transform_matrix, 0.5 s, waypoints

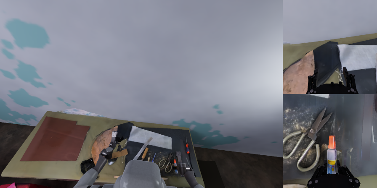R 292 -359 49, 26 -1 -97, -1 -100 1, 24. L 532 240 205, 84 -19 -50, -23 -97 0, 68. Camera -61 2 1454, 70 1 -71, 3 -100 1
right matrix: 0.965 -0.011 0.260 0.292 -0.008 -1.000 -0.012 -0.359 0.261 0.009 -0.965 0.049; gripper: 0.024
left matrix: 0.486 -0.226 0.844 0.532 -0.116 -0.974 -0.195 0.240 0.866 -0.003 -0.500 0.205; gripper: 0.068

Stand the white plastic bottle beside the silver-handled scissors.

right matrix: 0.966 -0.016 0.259 0.287 -0.015 -1.000 -0.008 -0.351 0.260 0.004 -0.966 0.031; gripper: 0.037
left matrix: 0.485 -0.225 0.845 0.533 -0.115 -0.974 -0.194 0.240 0.867 -0.003 -0.499 0.205; gripper: 0.069
